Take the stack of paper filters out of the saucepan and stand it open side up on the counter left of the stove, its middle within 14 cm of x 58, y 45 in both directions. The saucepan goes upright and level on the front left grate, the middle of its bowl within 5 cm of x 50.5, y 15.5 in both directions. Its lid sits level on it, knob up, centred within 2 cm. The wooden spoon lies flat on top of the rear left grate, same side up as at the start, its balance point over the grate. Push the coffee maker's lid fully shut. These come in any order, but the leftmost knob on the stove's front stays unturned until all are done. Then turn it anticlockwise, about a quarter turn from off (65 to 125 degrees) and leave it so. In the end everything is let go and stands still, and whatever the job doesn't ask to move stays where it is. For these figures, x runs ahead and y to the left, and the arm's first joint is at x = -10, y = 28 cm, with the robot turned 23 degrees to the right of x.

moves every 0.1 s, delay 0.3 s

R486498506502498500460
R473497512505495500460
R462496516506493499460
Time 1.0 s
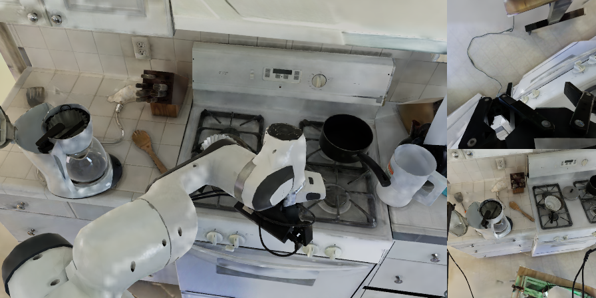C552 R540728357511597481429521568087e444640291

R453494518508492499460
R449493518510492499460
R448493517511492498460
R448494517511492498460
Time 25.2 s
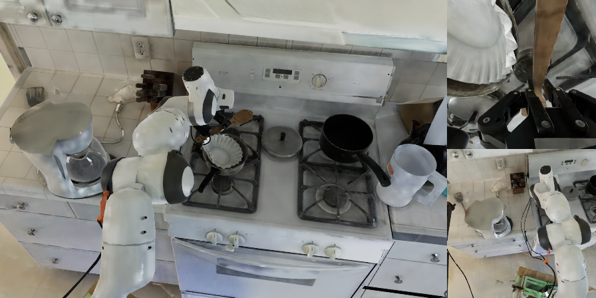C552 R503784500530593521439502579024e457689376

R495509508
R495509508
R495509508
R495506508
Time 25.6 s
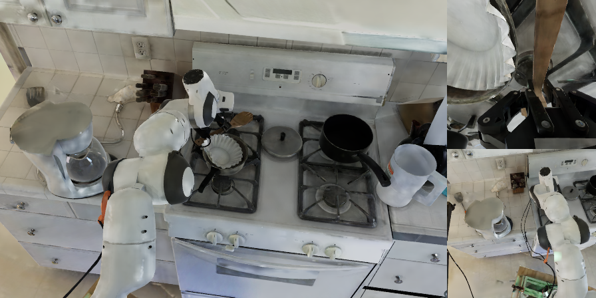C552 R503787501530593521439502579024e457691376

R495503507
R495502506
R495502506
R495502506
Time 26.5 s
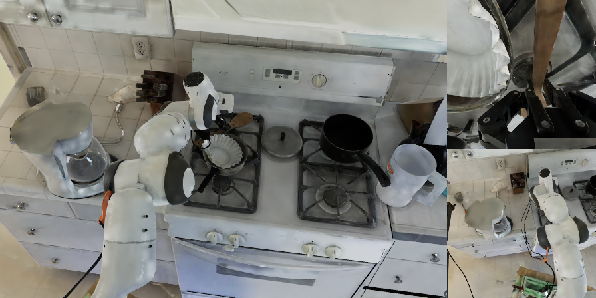C552 R503790502529593522439500579024e457693377

hold
hold
hold
R500500499500500499514
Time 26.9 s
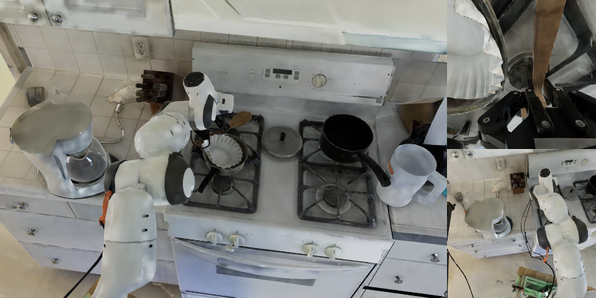C552 R502790503528593523439499579024e457694377

R500499499500500499514
R500499499500500499514
R500499499500501500508
hold
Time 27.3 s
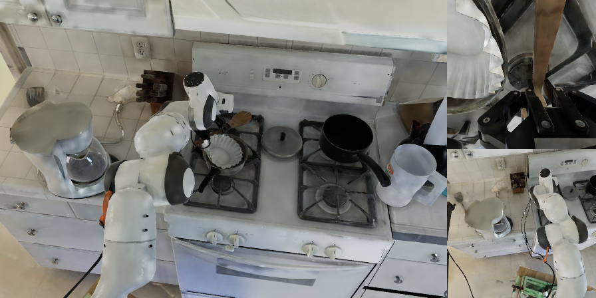C552 R502790503528593523438499579027e457694377

hold
hold
hold
hold
hold
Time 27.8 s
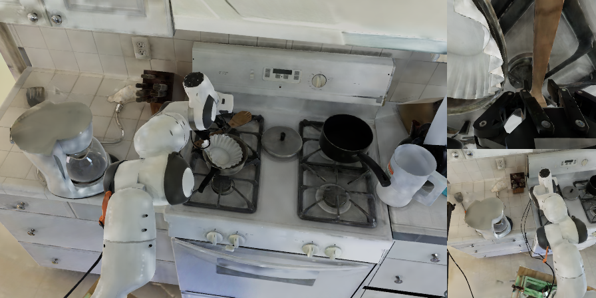C552 R502790503528593523438500579038e457694377

hold
R499485499500500500500
R499472499
R499459496498493500500
R498450491495487500500
R497452484492480501500
R496457479491476501500
R495465474490473502500
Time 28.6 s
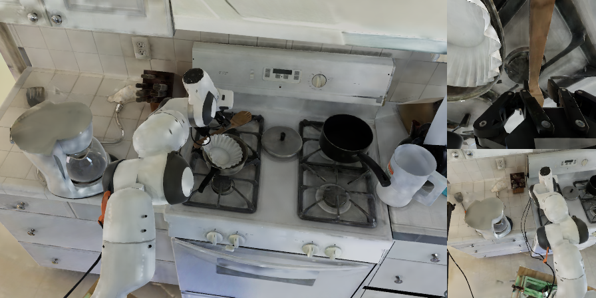C552 R502784504529593525437499577038e457691376

R494470471489471502500
R492475468489471502510
R491477466490470502510
R491480464490470502508
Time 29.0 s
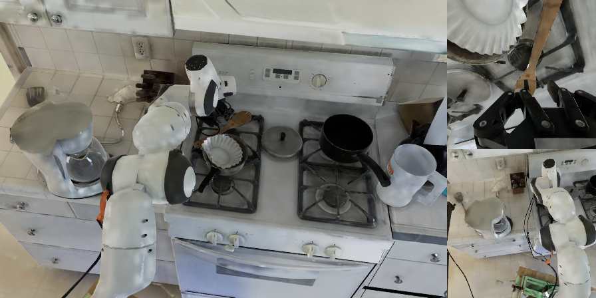C552 R502771502524594525422503562038e459684373

R491482461490470501500
R490485458490470501500
R490487456490470501500
R489489454490470501500
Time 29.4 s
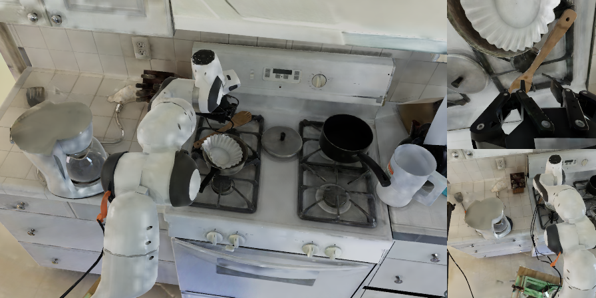C552 R500765496516596523408506538048e462676368

R490491453491470501500
R490492452491470500500
R490492451491470500500
R490492451491470500500
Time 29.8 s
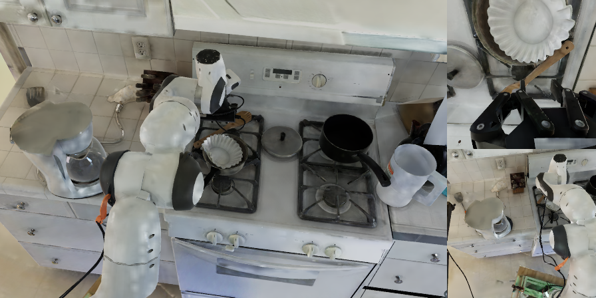C552 R498763487509598518401507511048e464670363

R490491451491469500500
R491491452492469500500
R493491454492471500500
R495492463494478499500
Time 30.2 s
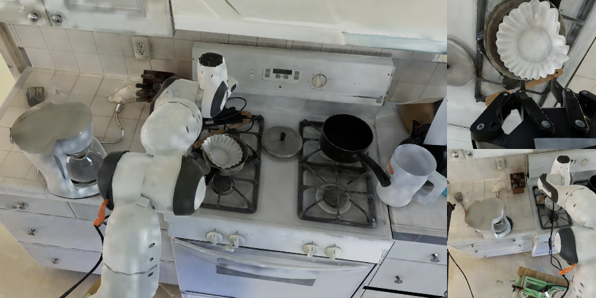C552 R495762477504599512402506483048e465664357

R497492467495481499500
R497492471495483499500
R498492473496484498500
R500492475496485498500
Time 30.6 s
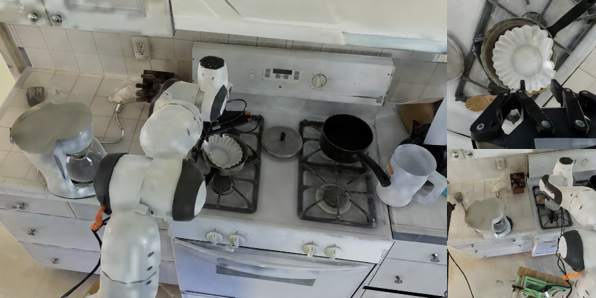C552 R492762467500600507409503459048e465659352

R501492478497487498500
R501492479497488498500
R501493481497489498500
R501493481497489498500
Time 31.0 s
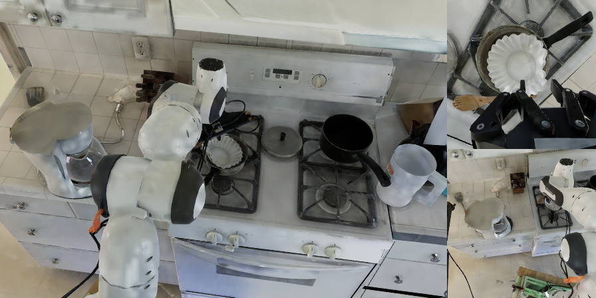C552 R491761462499600503415501448048e465657350

R501493482497490498500
R502492485498493498500
R503492488498495498500
R504492490499496498500
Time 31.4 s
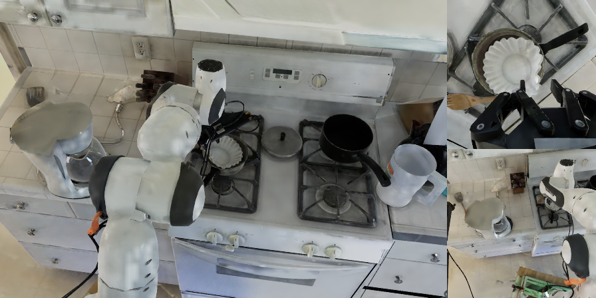C552 R490761459498600501420500441048e465656348

R504493491499496498500
R504493492499496498500
R504493492499497498500
R504494493
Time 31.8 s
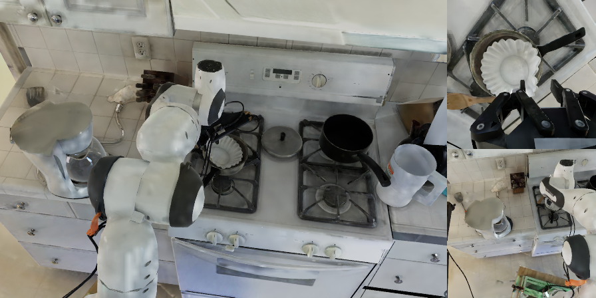C552 R490761458498600501421499439048e465655347

R502495495
R501498497
hold
hold
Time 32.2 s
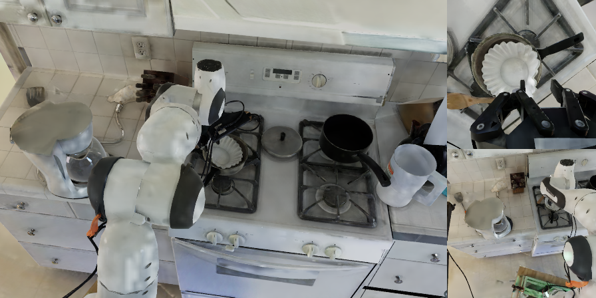C552 R491760456500600500422500437048e465655346

hold
R501501502
R501501502
R501501502
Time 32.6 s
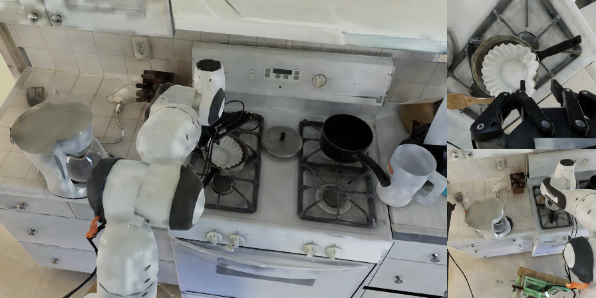C552 R491759455500600499423500436048e465654346

R501501502
R501501502
R501501502
R501501502
R500516502
R500531501
R500540501
R500544502
R501542503501501500500
R501530504
R502518504
R502508505
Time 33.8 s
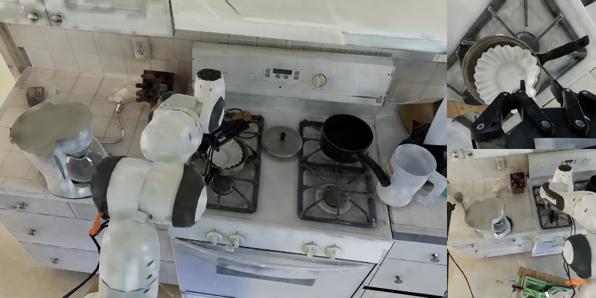C552 R490769454499600498423499436048e466656348

R502503504
R501501504502501499460
R501501504502501499460
R501501504502501499460
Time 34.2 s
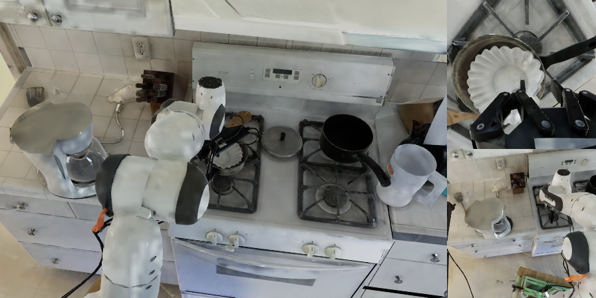C552 R490775454499600498423498436048e467658350

R501501502501501499464
R500502501501501499474
R500502500500501499483
R499501500500501500493
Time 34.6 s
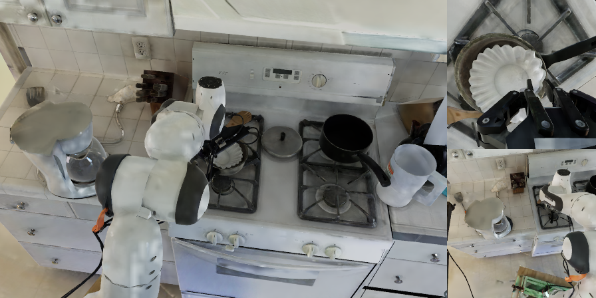C552 R491775455499600499423499436021e467658350

hold
hold
hold
hold
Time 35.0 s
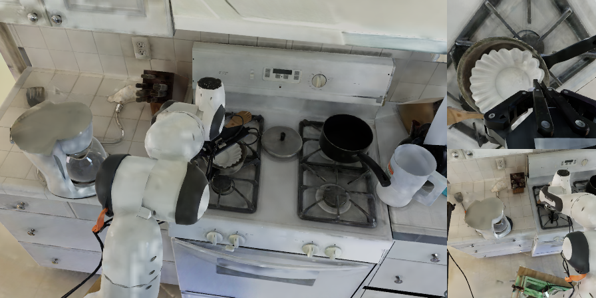C552 R491775455500600500422500437003e467658350

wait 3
R499479501
R499459501
R499438500
R498424497
R497439495
R496461494
R496484493
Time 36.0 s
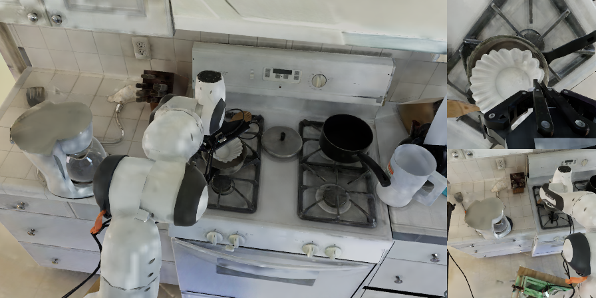C552 R492767457501600501422501437003e466656348

R497497494497500502497
R497501495497500502497
R497500497
R498499500
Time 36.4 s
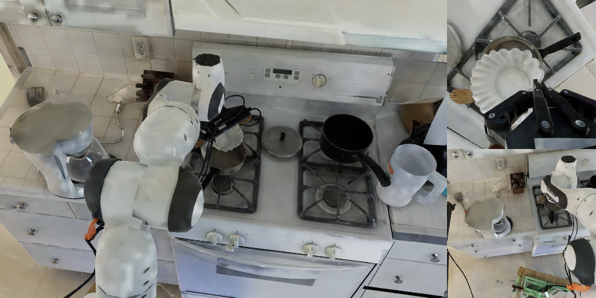C552 R491754457502600502422502437003e465653344

R499499501
R500498502
R501499502
R501499502
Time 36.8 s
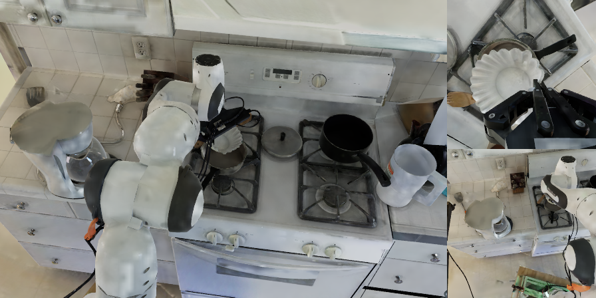C552 R490755455500600499422500437003e465653344

R501500502
hold
hold
hold
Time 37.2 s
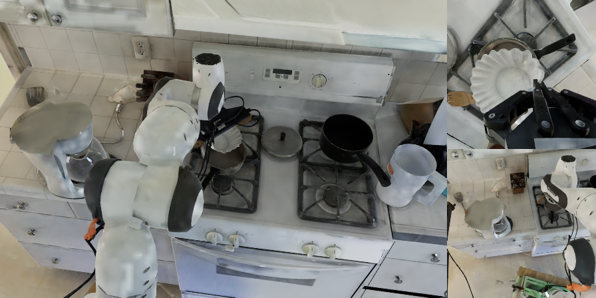C552 R490754455500600499422500438003e465653344

hold
hold
hold
hold
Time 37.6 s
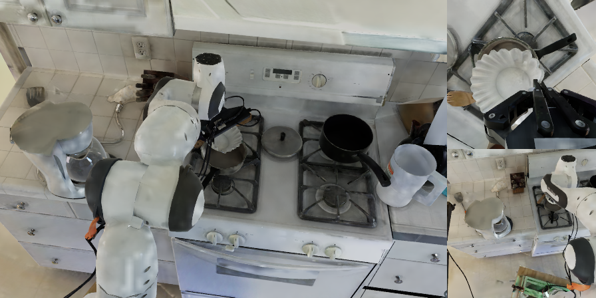C552 R491754456500600499422500437003e465653344

R485500498500501500497
R471500496500503500497
R462500495500504500497
R454500492500506499497
R451500489500506499497
R451498487501507498497
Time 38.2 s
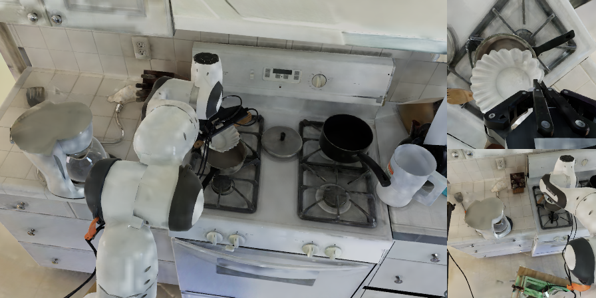C552 R487754456499600499422499437003e464653344

R452497485501507498497
R452497485501507498497
R455497486502507498497
R454498486502507497497
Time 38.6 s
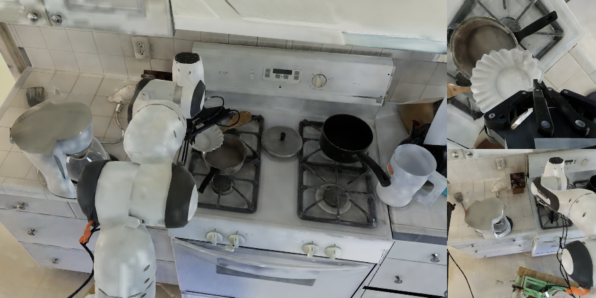C552 R473755456498600498420497440003e461653344

R454498487502507497497
R455498488502507497497
R457500489503507497497
R458503489503507497497
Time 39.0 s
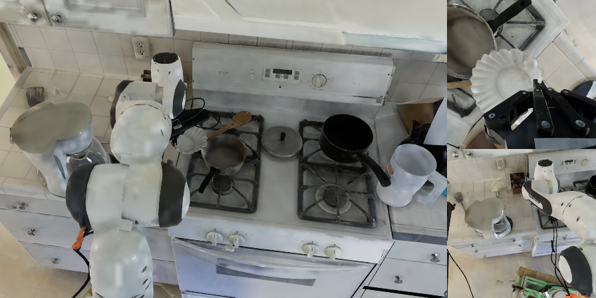C552 R460755455498600497418497443003e458651342

R460509489503508497497
R461515489503508497497
R466524490503508497497
R471531492503508496497
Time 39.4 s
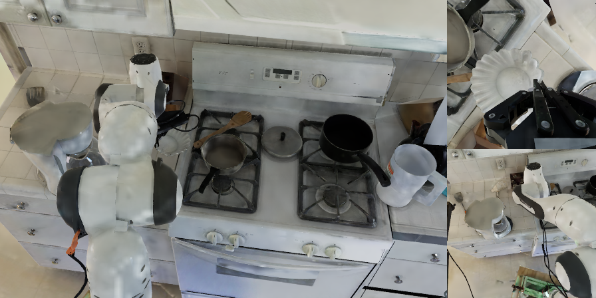C552 R443755453497600497415496448003e454650342

R478540494503507496497
R485543497502507496497
R490542498502506496497
R493536499503505497497
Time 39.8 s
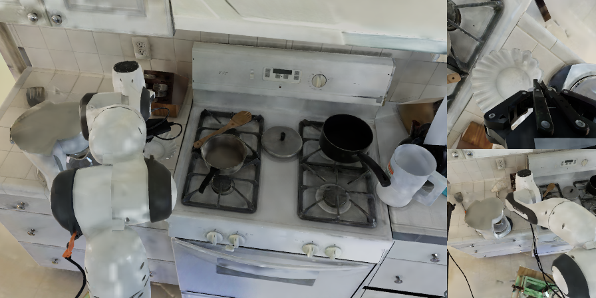C552 R432760450497600497412496454003e452651342

R496524500503504497497
R499519500503503497497
R500516500503502496497
R501515500503501496497
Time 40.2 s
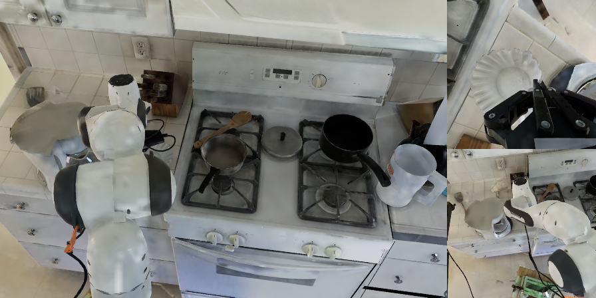C552 R427772450497600496409496458003e451654347

R501515499503501496497
R501515499503501496497
R501514499503501496497
R501514499503501497497
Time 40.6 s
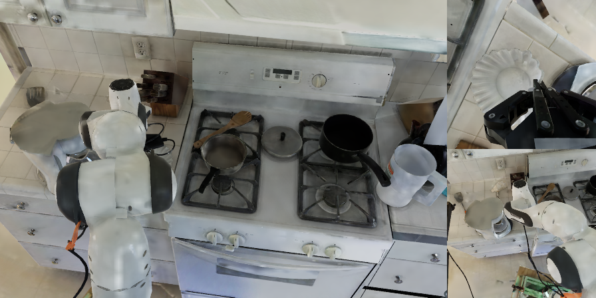C552 R427776450497600496409496459003e451655349

R501513499504501497497
R502510499504501497497
R502507498503501496497
R503505498503501496497
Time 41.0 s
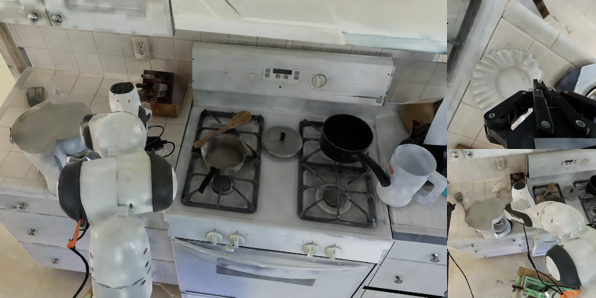C552 R427779450497600496409496459003e451656350

R503503498503501496497
R503503498503501496497
R503503498503501496497
R502502498502501497497
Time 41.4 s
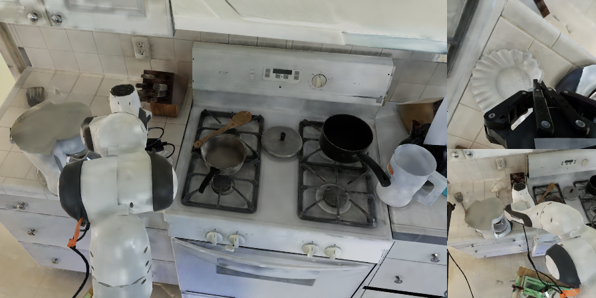C552 R426780450497600497409496459003e451657351

R502501498
R502499498
R503498498
R503498498
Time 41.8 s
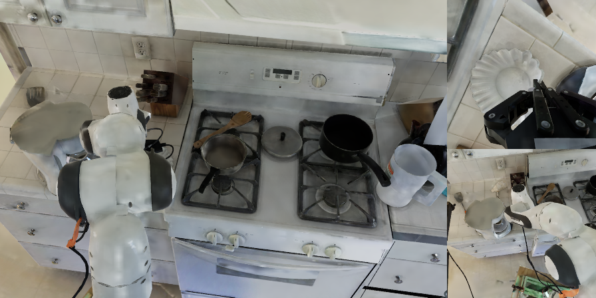C552 R426782450499600498409499460003e450657351

R502498498
R501498499
R499498500
R499498500
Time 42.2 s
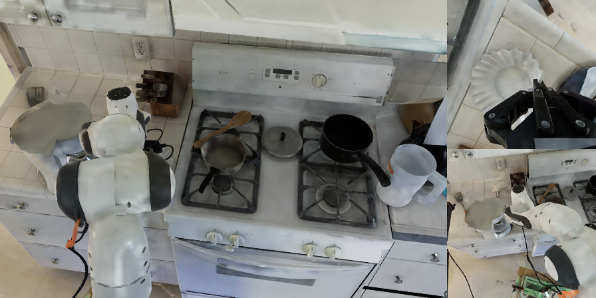C552 R427782450500600499408500460003e450656350

hold
hold
hold
hold
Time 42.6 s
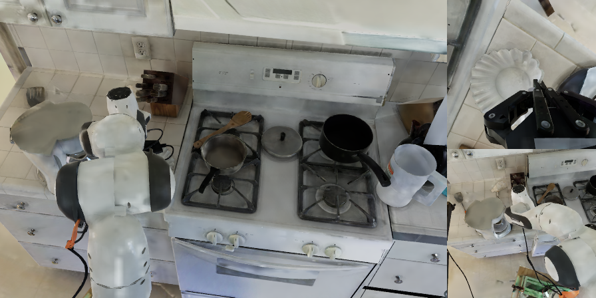C552 R427781450500600499408500460003e450656350

R499500499500500500528
R499500500500500500528
R499500500500500500528
R499500500500500500524
R499500500500500500515
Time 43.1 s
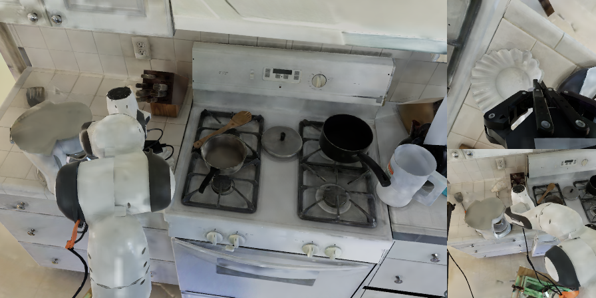C552 R427781450500600499408500460005e450656350

R500500500500500500506
hold
hold
hold
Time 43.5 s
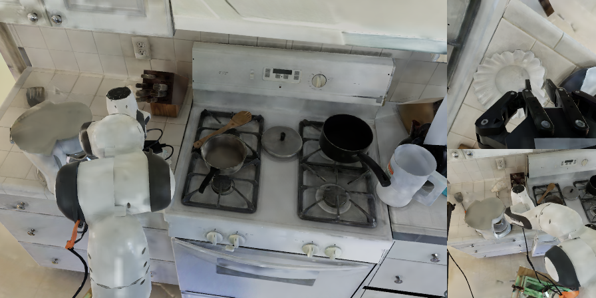C552 R427781450500600499408500460031e450656350

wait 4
R501487500
R501474500
R512467501500502501508
R522464501499503502508
R534473502498506503506
R542484503498507505500
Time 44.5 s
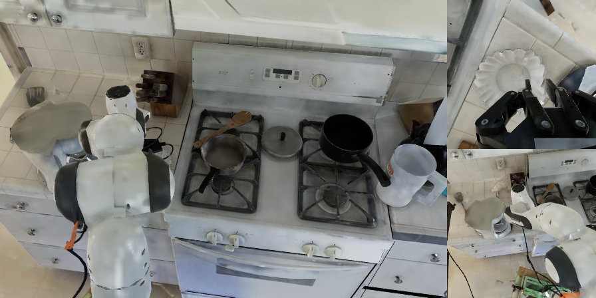C552 R427780450501600500408500460031e450655349

R544493504497506506500
R545498504497506506500
R544499505497506506500
R541498506498506506500
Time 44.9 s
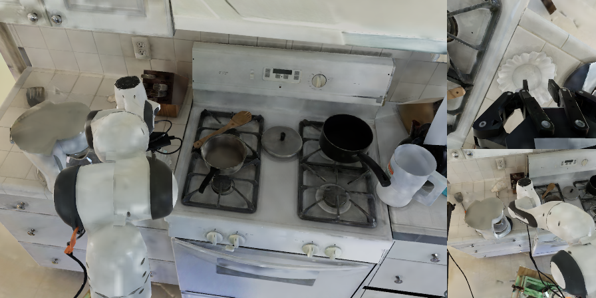C552 R438770451501600501406501466040e453652344

R541497508498506506500
R541497509498506506500
R541497510498506507500
R541498511498506507500
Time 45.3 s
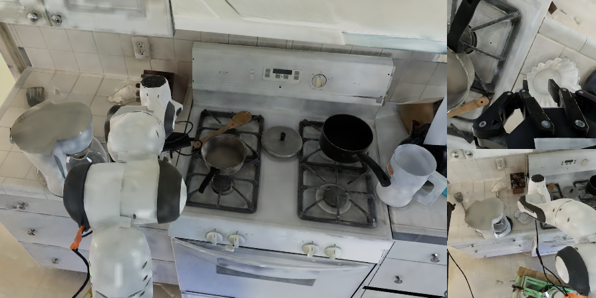C552 R451770452498600501404499472040e456652344

R542500512498506507500
R541502513498506507500
R542503514498506507500
R542503515498506507500
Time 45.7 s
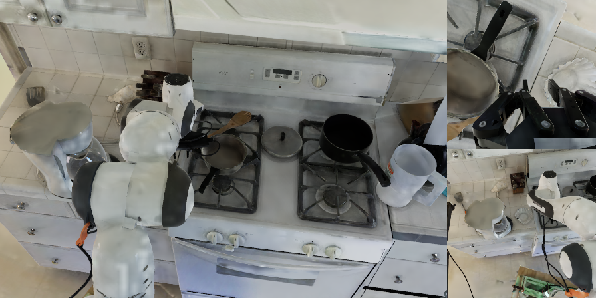C552 R467768453495600501402496481040e460652344

R542503516498506507500
R542502516498506508500
R543502517499506508500
R543503517499506508500
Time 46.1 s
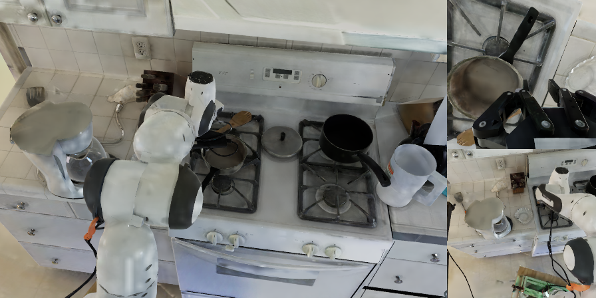C552 R481767454493600501401493488040e465654345

R544503517499506508500
R544504517499506507500
R543504517499506507500
R542504517499505507500
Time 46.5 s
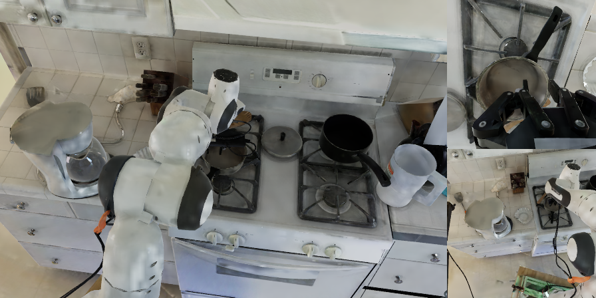C552 R495766455489599501401489496040e470657348

R540504517500505508500
R535504517500504507500
R530504516500503507500
R519505514500501506500
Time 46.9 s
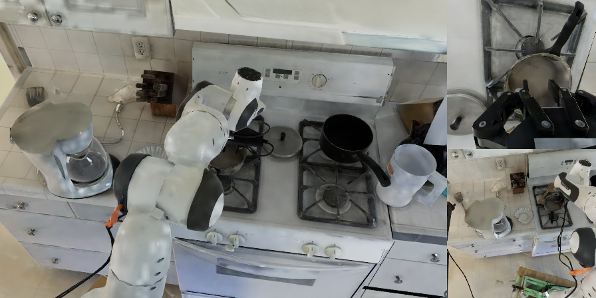C552 R508766457487599501401487504040e475661351

R514505514500501506500
R511505512500501505500
R511505511500501505500
R511504510500501505500
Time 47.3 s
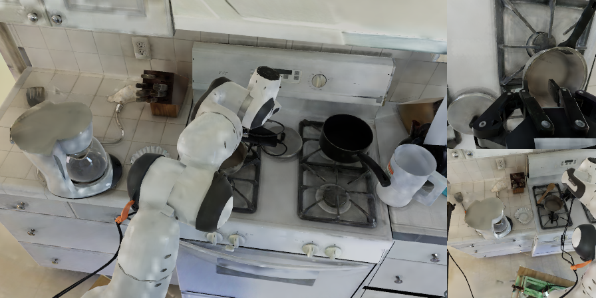C552 R518765459484599502402484509040e479665353

R510504510500501505500
R509505509500500505500
R509505509500500505500
R508505509501500505500
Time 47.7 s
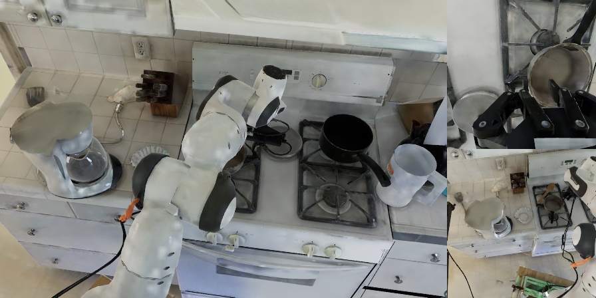C552 R522765460484599502402484511040e481668355

R505505509501500505500
R503506508501500505500
R500506507500499504500
R499506507500499504500
